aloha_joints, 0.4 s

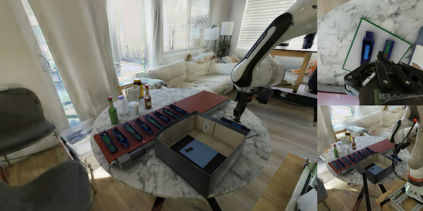R joints 3 4 -30 -150 9 155 -44, 386 -203 78, 2 2 -100, -14 99 2, 13. Camera 118 510 510, 71 -53 -46, -60 -80 -3
[0.050, 0.072, -0.525, -2.623, 0.155, 2.698, -0.767, 0.14]

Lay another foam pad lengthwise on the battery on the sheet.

[0.001, 0.267, -0.499, -2.520, 0.336, 2.742, -0.811, 0.00]
